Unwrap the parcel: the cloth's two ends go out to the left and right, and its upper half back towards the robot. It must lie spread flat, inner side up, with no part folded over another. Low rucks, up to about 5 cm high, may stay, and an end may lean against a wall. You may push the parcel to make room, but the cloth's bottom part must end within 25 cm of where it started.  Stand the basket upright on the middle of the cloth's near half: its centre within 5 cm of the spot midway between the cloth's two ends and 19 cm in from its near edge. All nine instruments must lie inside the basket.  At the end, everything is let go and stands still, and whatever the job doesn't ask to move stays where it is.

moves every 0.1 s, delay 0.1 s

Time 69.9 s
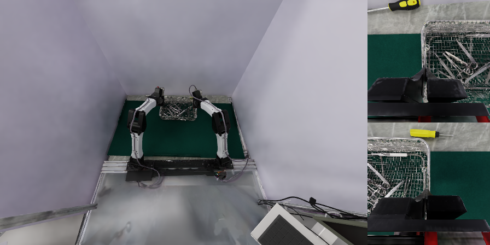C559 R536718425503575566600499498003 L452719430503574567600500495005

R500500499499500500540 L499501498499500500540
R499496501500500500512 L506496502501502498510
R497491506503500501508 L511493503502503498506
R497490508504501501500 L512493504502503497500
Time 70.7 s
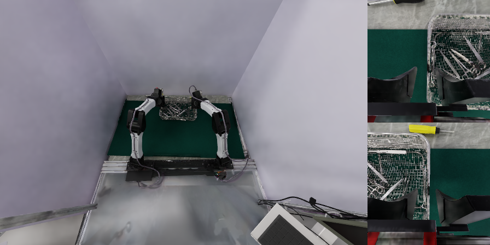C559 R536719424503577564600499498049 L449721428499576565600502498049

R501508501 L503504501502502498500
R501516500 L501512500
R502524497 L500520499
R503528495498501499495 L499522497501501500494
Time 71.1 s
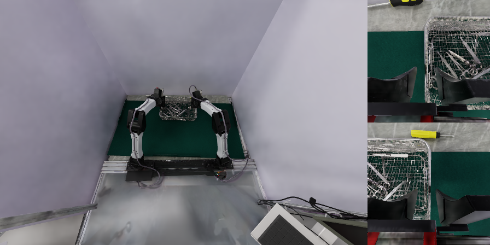C559 R535719425502575566600500498049 L450722429502575566600500497049

R503527495498501499495 L499520499501500500494
R502522497499501499492 L499515500501500501492
R502521496 L498511500
R503520496497500498492 L498510499500500501493
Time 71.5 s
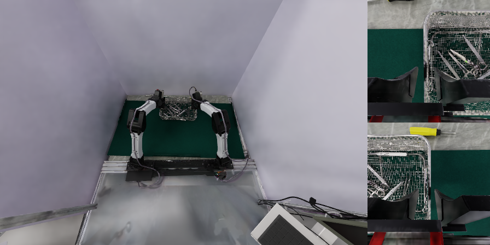C559 R535722425501574567600501497042 L450726429502575567600500496041

R503518495497500498495 L498509497499500501495
R504518495497501498500 L498510497
R503518495497500498500 L498510496
R504517495497500498500 L498509496
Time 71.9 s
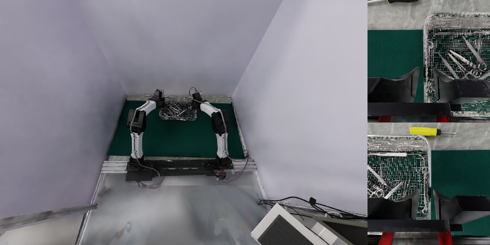C559 R535722425501574567600501497036 L451726429503574567600500496036

R503512496497500498500 L498507497
R502505498499500499464 L499503500500501500463
R501499500500500500464 L500500501501501500463
R501497500501500500477 L500498501501500500478
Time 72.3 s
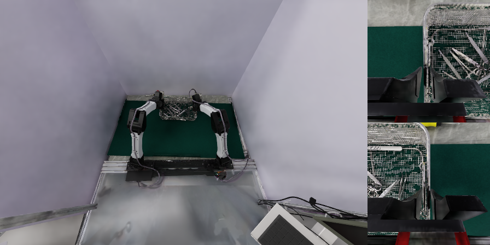C559 R536727424503576565600499497018 L450728428502575566600500496018

R500497500500500500488 L498499501501499500486
R499497500500500500488 L499499501501500500486
R500497500500500500488 L499499501501500500486
R500493500 L499495501
R500489500 L499490501
R500483500 L499485501
R500478500 L499479501
R500474500 L499475501
R499470501 L499471501
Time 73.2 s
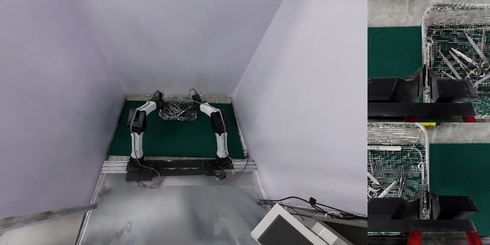C559 R536727424503577564600499497013 L451728428503575566600500495014

R499471503 L498472501
R498472504503500501490 L498473502
R498474506505500501490 L498473504
R497474506505500502490 L497473504503499500490
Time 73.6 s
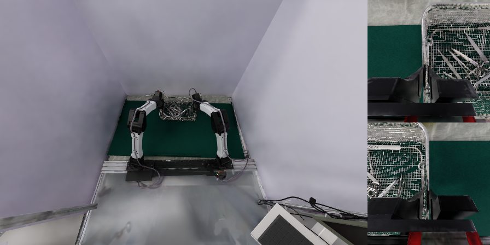C559 R537726422504579562600498496013 L451728427503576564600500495014

R498474507505500502490 L497473504503499500490
R498474507505500502490 L497473504503499500490
R498474507506500501490 L498475505503499500490
R497475508506500501490 L499476506505499500490
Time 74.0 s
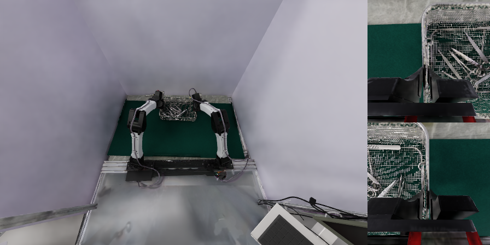C559 R537726422504580560600498496013 L451727426503578563600501494014

R498477509507500501490 L500478507505499499490
R499480509506500501490 L499481507505499499490
R499483508506500501490 L499484506505499500490
R498488507505500501490 L500489504504499500490
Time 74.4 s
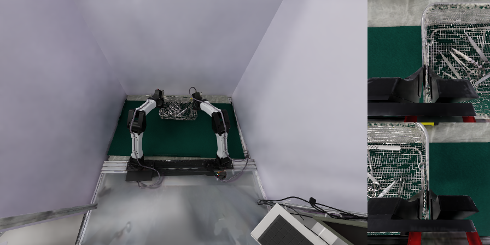C559 R537722422504578562600498496013 L451724427503577564600500494014

R497494506503500501490 L500495503
R498499505 L499500502
R499502504 L499503502
R499503503 L499503501
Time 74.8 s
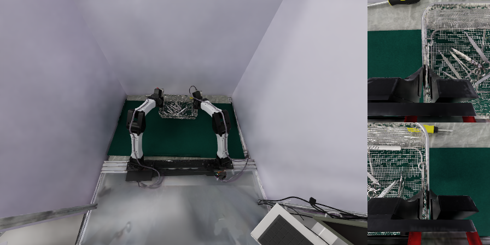C559 R537719423504577564600498497013 L451721428503575566600500495014

R498504502 L500504501
R498504502 L500504501
R499504501 L500504500
R499504500 L500504500
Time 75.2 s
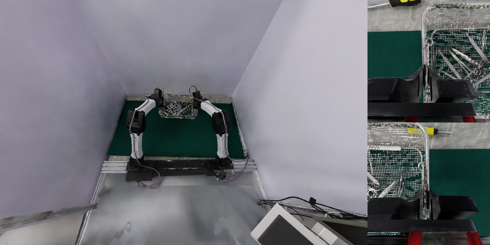C559 R537719424504576565600498496013 L451720428503575566600501495014

R499505500 L500505499
R499505499 L500505499
R499505499 L499505499
R499505499 L500505499
R499505499 L500505499
R499505486 L500505486
R499505474 L499505473
R500505459 L499503459
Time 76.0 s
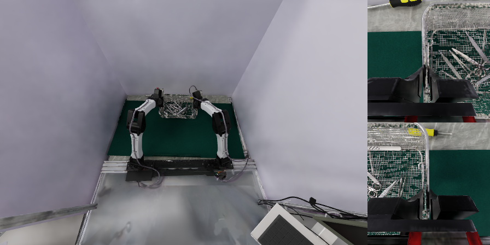C559 R536720424504576565600498497013 L451722427503575567600500496014

R502498449 L499494452
R504487450 L502484455
R505483468504501500490 L503480473505501499490
R505486468504502500490 L502484474505501499490
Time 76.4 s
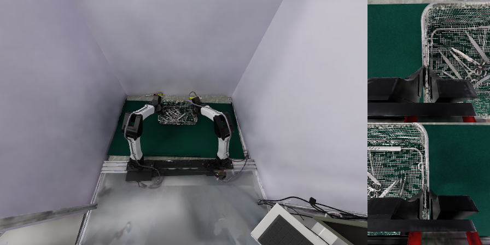C559 R535723409502578562600499498013 L449724412501577563600501497014

R505492464503502499490 L503491471503501499490
R505499451 L503498458
R506500459 L503498466
R506498461 L503496467
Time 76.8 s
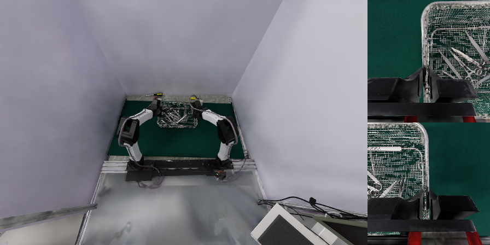C559 R535720399501577564600500498013 L449722402501576565600501497014

R506497461 L503495467
R506501450 L503499456
R506501459 L503500465
R506501460 L503499466
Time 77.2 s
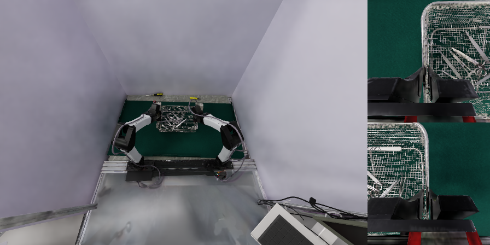C559 R535719390501576565600500498013 L449721392501575566600501497014

R506502458 L504501465
R507506447498502498490 L504505453
R507506457498502498490 L503504463
R507505457498502498490 L503503463
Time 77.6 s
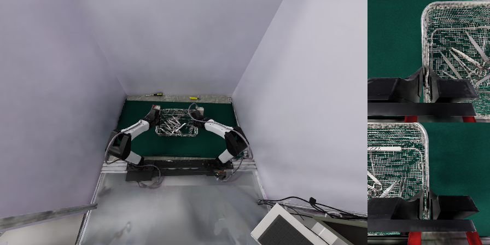C559 R535718378501574567600500498013 L449720380501573568600501497014

R506507455497502498490 L503505462497501500490
R507510448496502498490 L503508454496501500490
R507509455496502498490 L503508460496501500490
R507514462496502498490 L504512467496501500490
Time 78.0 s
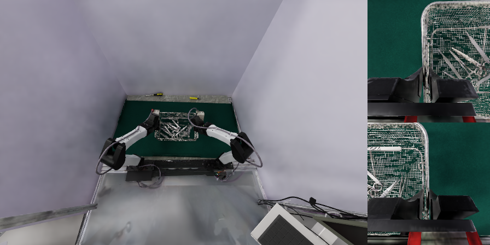C559 R534717367501574568600500498013 L449719369501572569600501497014

R507519468496502498490 L504516474496501500490
R507523469496502498490 L504520475495501500490
R507521472497502498490 L504519478496502499490
R508518480498502498490 L504516485497501499490
